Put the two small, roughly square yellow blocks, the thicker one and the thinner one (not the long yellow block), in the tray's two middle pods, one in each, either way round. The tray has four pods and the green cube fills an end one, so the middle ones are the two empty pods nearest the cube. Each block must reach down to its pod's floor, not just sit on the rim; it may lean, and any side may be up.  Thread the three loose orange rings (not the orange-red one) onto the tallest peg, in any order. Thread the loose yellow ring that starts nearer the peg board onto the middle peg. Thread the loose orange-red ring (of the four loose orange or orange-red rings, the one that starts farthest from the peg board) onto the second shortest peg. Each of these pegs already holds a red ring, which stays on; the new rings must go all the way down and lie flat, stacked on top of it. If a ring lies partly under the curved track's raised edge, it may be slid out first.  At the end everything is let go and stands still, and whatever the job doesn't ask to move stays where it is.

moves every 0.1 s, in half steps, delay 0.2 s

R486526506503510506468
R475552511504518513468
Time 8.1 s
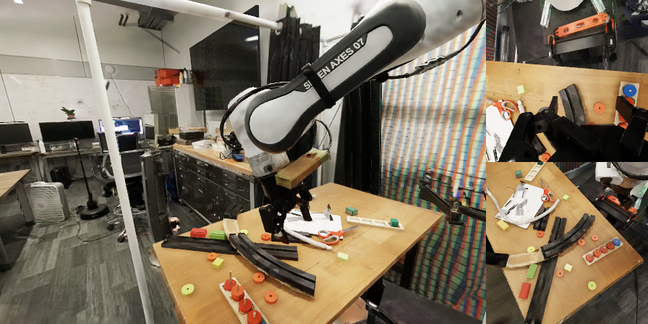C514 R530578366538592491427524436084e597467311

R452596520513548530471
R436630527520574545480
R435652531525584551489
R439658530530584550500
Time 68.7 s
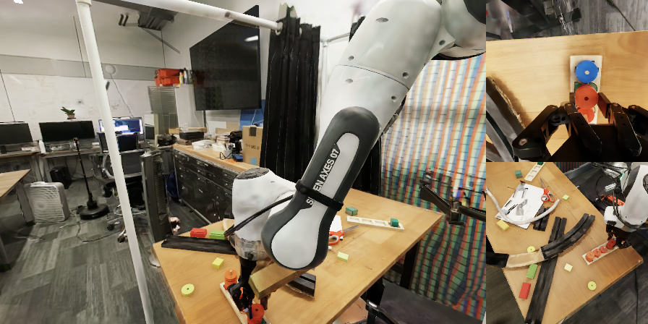C514 R503623355501600499414501449036e576473328

R490520507
R490520507
R490520507
R490520507
R490520504
R492520500
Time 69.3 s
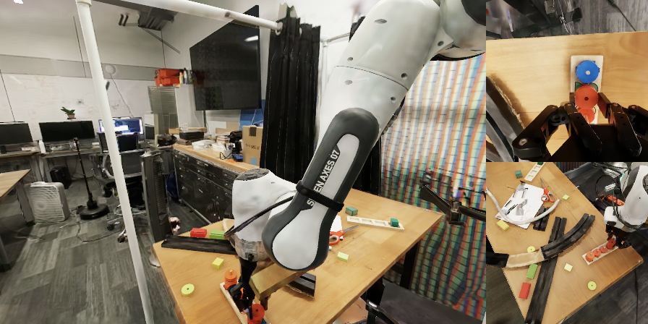C514 R503623355501600500415501448036e576473328

R492518500
R492518500
R492518500
R492518500
R492518500
R492518500
R492518500
R492518500
R492518500
R493500499
R493482499
R494478500
R494472500
R496474499
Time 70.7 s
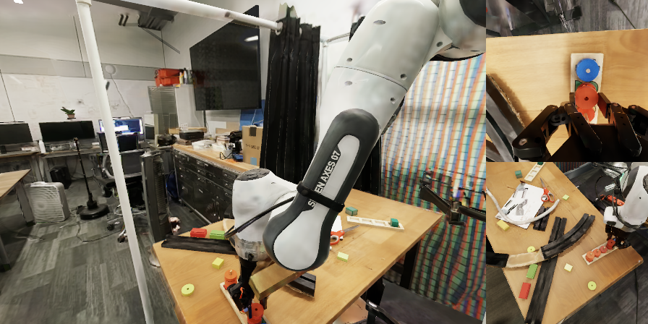C514 R503623356501600500414501448036e576473328

R496478499
R499484496
R499490496
R499492496
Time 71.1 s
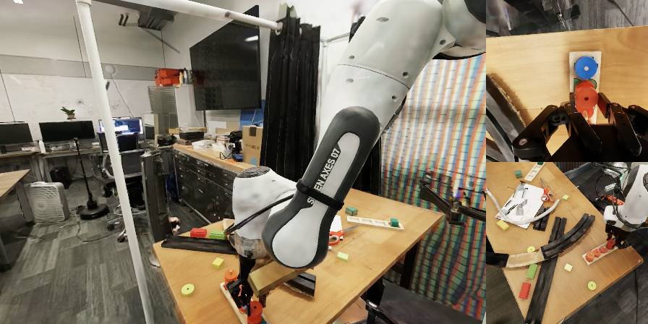C514 R502622356500600501414500449036e577473327

R499494496
R499496496
R499498496
R499498496
R499498496
R499498496
R499496496
R499496496
R499496496
R500496497
hold
R499496501
R499496501
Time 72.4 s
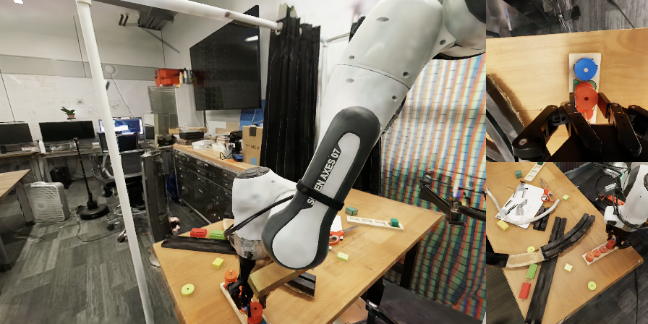C514 R502622356500600500414500449036e577473327

hold
hold
hold
hold
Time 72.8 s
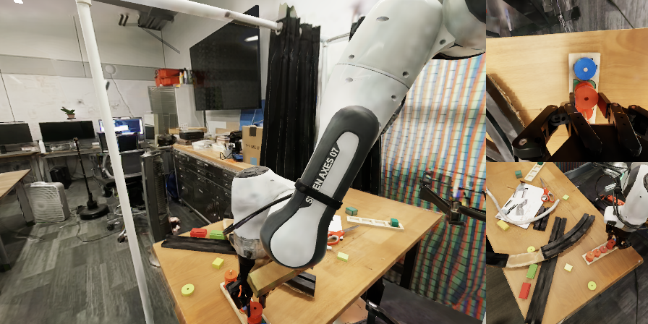C514 R502622356500600500414500449036e577473327

R500500500
R499502501
hold
R499504501
R499504501
R499506501
R499506501
R499506501
R499506501
R499506501
R499506501
R499506501
R499506501
R499506501
R499504501
R497502503
R497500503
hold
